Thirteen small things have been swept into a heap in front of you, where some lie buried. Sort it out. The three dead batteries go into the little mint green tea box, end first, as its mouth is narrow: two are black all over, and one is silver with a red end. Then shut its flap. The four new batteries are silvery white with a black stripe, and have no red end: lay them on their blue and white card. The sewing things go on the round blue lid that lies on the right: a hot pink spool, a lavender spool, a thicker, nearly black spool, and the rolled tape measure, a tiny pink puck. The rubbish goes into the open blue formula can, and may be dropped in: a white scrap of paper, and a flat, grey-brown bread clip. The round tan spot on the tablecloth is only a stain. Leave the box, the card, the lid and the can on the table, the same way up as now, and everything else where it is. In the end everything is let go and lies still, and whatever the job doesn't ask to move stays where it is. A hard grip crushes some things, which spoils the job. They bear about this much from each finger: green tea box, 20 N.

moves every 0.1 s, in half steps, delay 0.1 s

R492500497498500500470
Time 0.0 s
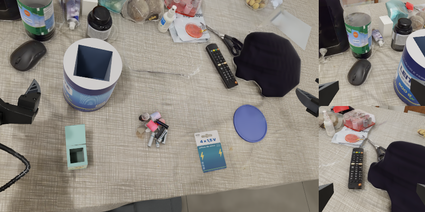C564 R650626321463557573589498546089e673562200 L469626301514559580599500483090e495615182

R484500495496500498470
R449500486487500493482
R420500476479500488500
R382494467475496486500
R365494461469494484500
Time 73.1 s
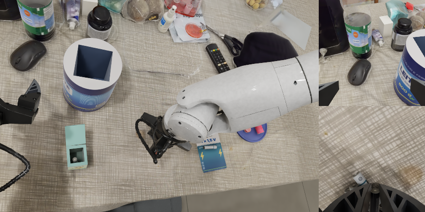C564 R556676288500600500415500552009e610554294 L469626301514559580599500483090e495615182

R471430488483512511491
R441412487472522522491
R421408480464532529491
R409426481461538539491
R405448481463538543491
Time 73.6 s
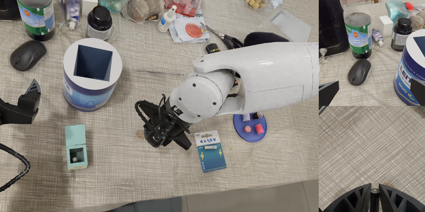C564 R544658283481596478426501567009e619551293 L469626301514559580599500483090e495615182

R410474477462540545491
R408488477464540547491
R412496475468538550491
R410494477470538552491
R414496475474538552491
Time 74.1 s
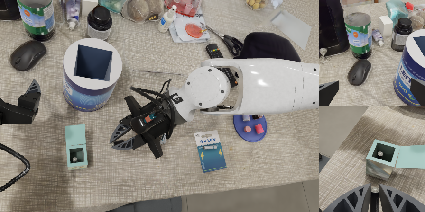C564 R520653276434567465453499588009e628568289 L469626301514559580599500483090e495615182

R414498477478538552491
R429498478482532545491
R441498481487526537491
R463496489494516524491
R480498494497506512491
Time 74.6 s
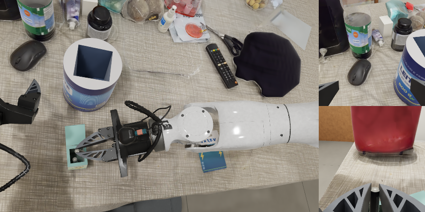C564 R502652271407530480479500598009e628588280 L469626301514559580599500483090e495615182

R490494505500504506491
R496496504
R498496502
R496494502
R496494502
R498494502
R498496500
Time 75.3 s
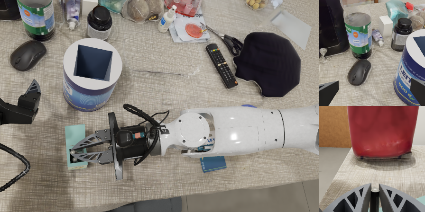C564 R500652271405526482482501598009e628591279 L469626301514559580599500483090e495615182

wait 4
R500504500
R500510500
R500514502
R500514500
R500516498
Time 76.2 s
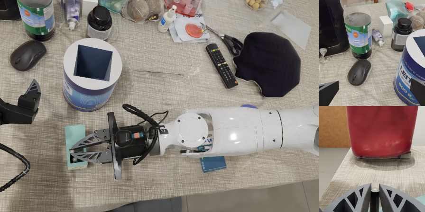C564 R500653271405526483482500598009e627591279 L469626301514559580599500483090e495615182

R500512498
R502514498
R502514500
R502516502
R500514502
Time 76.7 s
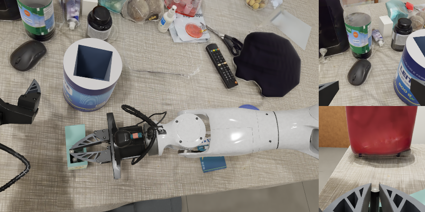C564 R500656272405526483482500598009e626592278 L469626301514559580599500483090e495615182

R500514502
R500514500
R500516500
R500516498
R502516496
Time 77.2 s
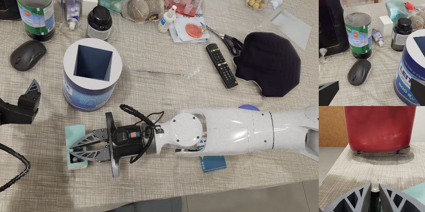C564 R499659273405526483482500598009e624594278 L469626301514559580599500483090e495615182

R502516496
R502516496
R502514496
R502508496500498498514
R502506496500498498508
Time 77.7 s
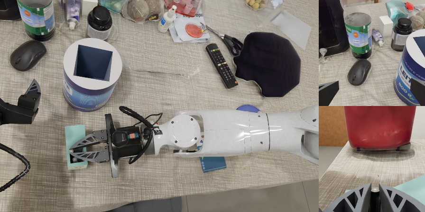C564 R499661273405526483482500598010e623595277 L469626301514559580599500483090e495615182

R500504498500498500505
R500504496
R502504498
R502502498
hold
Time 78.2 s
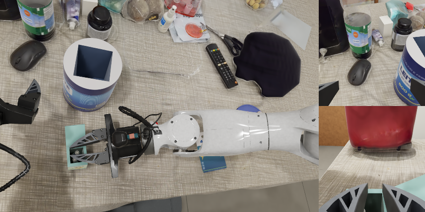C564 R499662272405526482481500598017e623594278 L469626301514559580599500483090e495615182

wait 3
R504490500500500498500
R506480500500498496500
R523472508503490486500
R541472513506480476500
R566480525513470465500
R584492527518462453500
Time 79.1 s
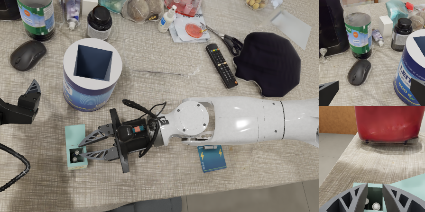C564 R506658273413540472470501595017e626585282 L469626301514559580599500483090e495615182

R592496533524458452500
R592496531530456452500
R594502531534456454500
R592500529535456457500
R596512530539456459500
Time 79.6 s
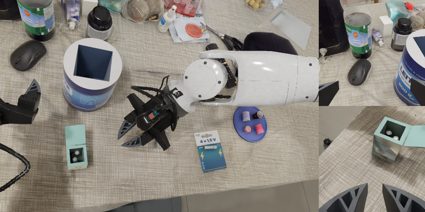C564 R531658281453579461436500577017e625563291 L469626301514559580599500483090e495615182

R592516527541454463500
R596526526543456465500
R594528527545456467500
R581526520540462475500
R563520515533468483500
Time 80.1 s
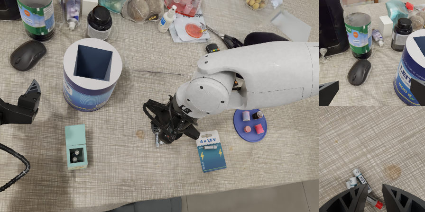C564 R555664290493599487412500547017e619549293 L469626301514559580599500483090e495615182

R540512505519482489500
R520506500508492495500
R506502502504496498500
hold
hold
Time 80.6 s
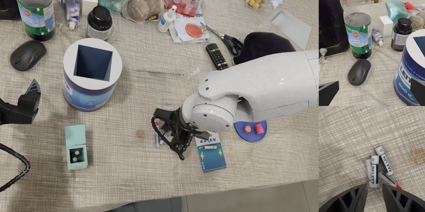C564 R563667292501600499407501536017e617546294 L469626301514559580599500483090e495615182

hold
R501512508
R507528519502502502500
R510544523
R511554519
R504538504
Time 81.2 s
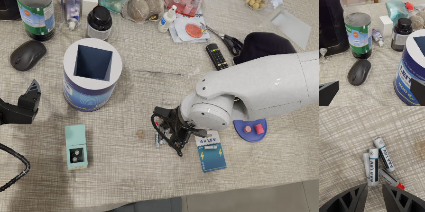C564 R564673295500600500407500536017e616549294 L469626301514559580599500483090e495615182

R497516490
R491504483
R490502479
R491500485498502500483
R492498493498502500483
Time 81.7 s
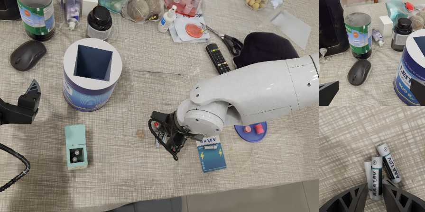C564 R564677293501600500407500537013e615552294 L469626301514559580599500483090e495615182

R496498500500500500492
R498500502502500502492
R498500500500500502492
hold
hold
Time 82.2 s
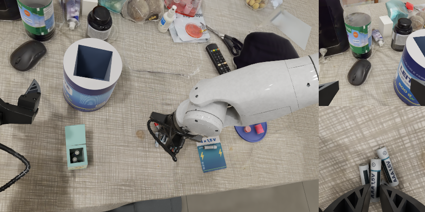C564 R563676292500600500407500537009e615552294 L469626301514559580599500483090e495615182

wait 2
R502490500500502500492
R506478498500506500492
R531476492500522500492
R553482484498536502492
R584492475498554504492
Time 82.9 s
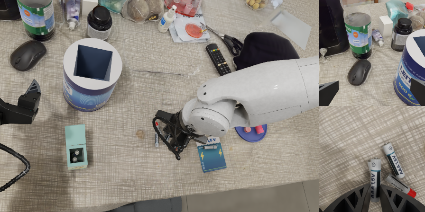C564 R567673291500600500412500547009e621551292 L469626301514559580599500483090e495615182

R605498468496568502492
R617500461494572502492
R615500463496574504492
R607502464498568504492
R597502467498562504492
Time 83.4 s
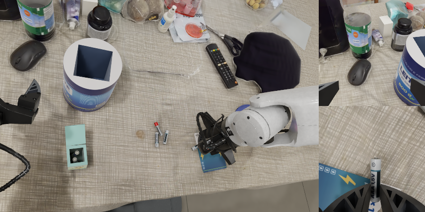C564 R593672285496600499454499589009e649552280 L469626301514559580599500483090e495615182

R564514475498542504492
R537530485498524502492
R517530493498508500492
R506522500
R498512502
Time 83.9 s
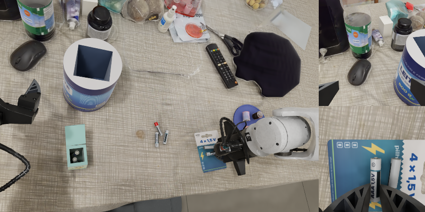C564 R605677280494600498479501598009e661556269 L469626301514559580599500483090e495615182

R498506502
R498502502502500500514
R500502502502500500505
hold
hold
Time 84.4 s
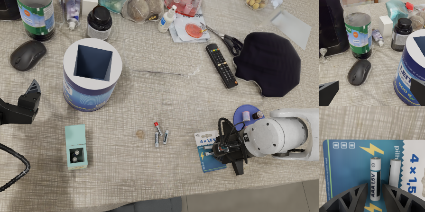C564 R605678281494600499479500598015e661556269 L469626301514559580599500483090e495615182

hold
hold
R498492500
R496482502500502500500
R481458507500516500500
R467438511500528500500
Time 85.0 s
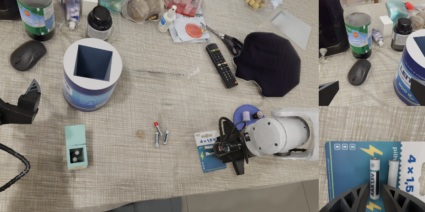C564 R604676280495600499482500598014e661556269 L469626301514559580599500483090e495615182

R438446525502546500508
R421466530502560498508
R409484529500564498500e452548544
R405494533500566500500e438544553
R405500537500574496500e421538562
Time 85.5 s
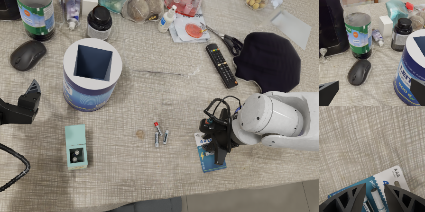C564 R589667286496600501527500596021e656562272 L469626301514559580599500483090e495615182

R393500536498584496500e404532569
R389500535496590494500e392524570
R389498537495592492500e387524563
R403498531494578494500e400522548
R422498524498558496500e425518530
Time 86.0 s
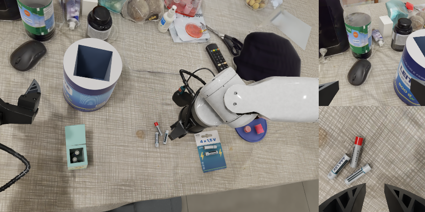C564 R567667293499600501579501561021e639568284 L469626301514559580599500483090e495615182

R459500517500530498500
R479500508500512500500
R494500504
hold
hold
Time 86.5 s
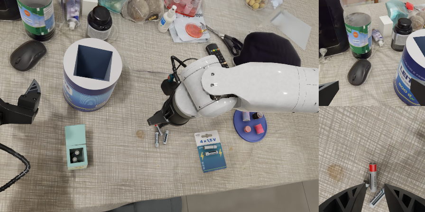C564 R559666296500600500590500543021e629570288 L469626301514559580599500483090e495615182

hold
R498508506
R495518510
R493542511
R493562510
R500556504
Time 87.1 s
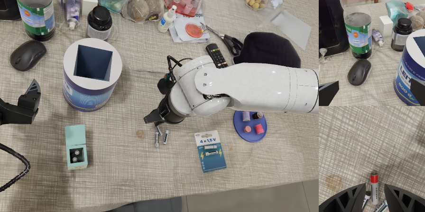C564 R557672298499600501591500542021e627573288 L469626301514559580599500483090e495615182

R504538500
R502520500
R502510498
R502504498500498500479
R502504498500498500479
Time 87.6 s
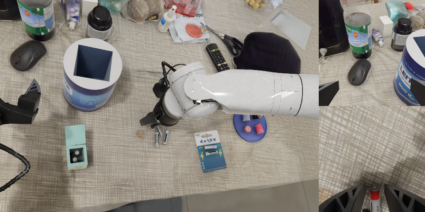C564 R557679299500600501591500542015e625576287 L469626301514559580599500483090e495615182

R502502498498500500491
R502502498498500500491
R502502498500500500491
R502502498
R502502498
R502502498
R502502498
R502502498
R502502498
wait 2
R502494498 L502500496498504500480
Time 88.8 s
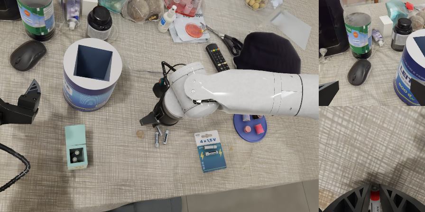C564 R557679299499600501591500542009e625576287 L469626301514559580599500483090e494615182

R500484498 L507500492498508500480
R489452493508490505491 L518502473492528503489
R473422492517482509491 L532504456486546505500
R449404484531468518491 L535514441481560513500
R432398475540458527491 L542524431479570514500
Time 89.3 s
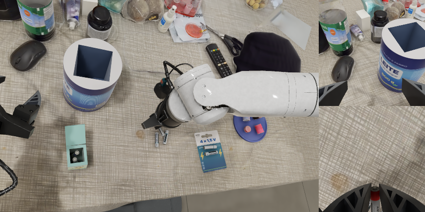C564 R554668297495599509586500551009e628572288 L476626294532564570591500459071e482610180

R425412462540452533491 L542556427479574516500
R425428460537450537491 L544584429480574519500e394422496
R425458456533450541491 L548602426482574521500e401420506
R425482456531450545491 L546610421482574523500
R431498454524450546491 L541608435486560519500
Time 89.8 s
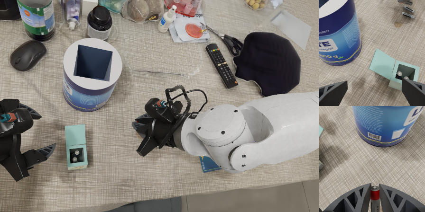C564 R533650289453582531556500583009e634569286 L488644277554579529545502411071e458595179

R435502457520452546491 L534602454493546513500e451468538
R435504463518454548491 L528582478497526508500e467480534
R435506463514452549491 L521566488496512504500
R435508465508452549491 L516536499
R432510469506452551491 L510518505
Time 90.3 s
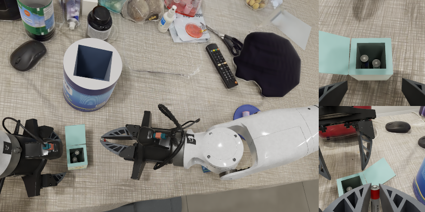C564 R514649277411545510512501599009e635575284 L495665268552585509518499402071e450590186

R440516473503460544491 L504506506
R449522480499468534491
R465514491498480522491 Le492490501
R478508500499492512491 Le490488501
R490500503
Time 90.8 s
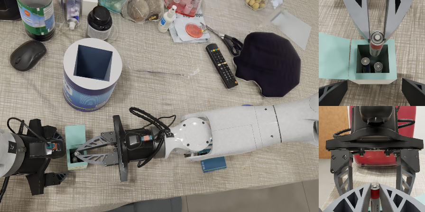C564 R502652270403515482482501598009e623586283 L496667269553585510518500402071e450590187

R494496504
R496494504
R496494504
R498496502
hold
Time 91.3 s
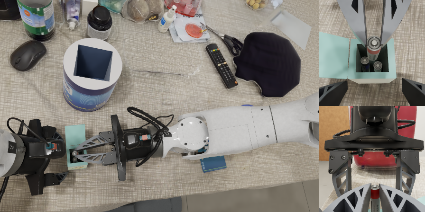C564 R501653270403514482482501598009e621587283 L496667269552585509518500402071e449590188

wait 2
R500502500 L502502500
R500508500 L504504500
R500512502 L504506500
R500512500 L504508500
R500512498 L504508500
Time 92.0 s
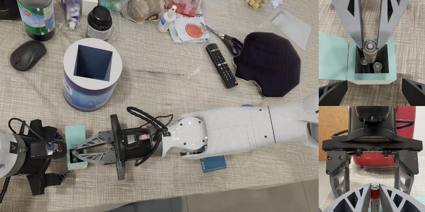C564 R501654271403513482482500598009e621588283 L497667269552585509518500402071e449590188

R500512498 L506506502
R504512498 L506506502
R506512498 L504506502
R508512499 L504506500
R508514499 L504506502
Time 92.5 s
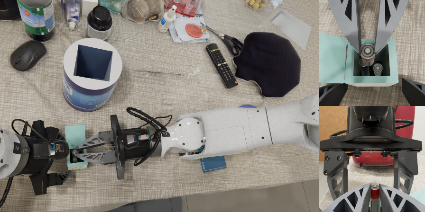C564 R501655271402513482482501598009e620589282 L498669269552585509518499402071e450591188

R508514499 L506506502
R508514497 L506506502
R506512496 L506504500
R504514496 L504506500
R504514496 L504506502
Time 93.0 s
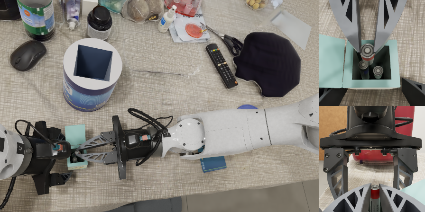C564 R502658272402513482482500598009e620590281 L499671269552585509518499402071e450592189

R504518496 L506506502
R504520498 L506506502
R500500500500500500491 L500500500
R500500500 L500500500
hold
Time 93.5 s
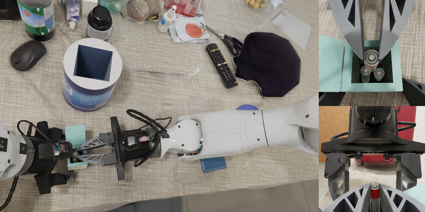C564 R502658271402511482482500598009e619591281 L499672269552585509518500402071e451593189

hold
hold
R504502498
R506502498500498496491 L502502498
R508502501 L504504498
R508500499500500496491 L506506498
